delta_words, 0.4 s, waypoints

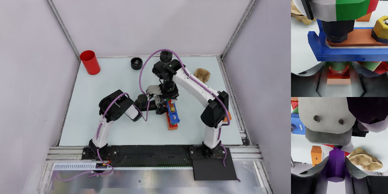R 139 771 457, 1 100 1, -23 -1 97, 26. L 131 900 457, 99 6 14, 14 2 -99, 36. Camera 969, -1 86 51, 100 2 0

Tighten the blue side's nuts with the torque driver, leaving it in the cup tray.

R left 3 near 8 tipaway 1 cw 32 tipleft 1 close 13 L down 1 tipaway 0 close 15
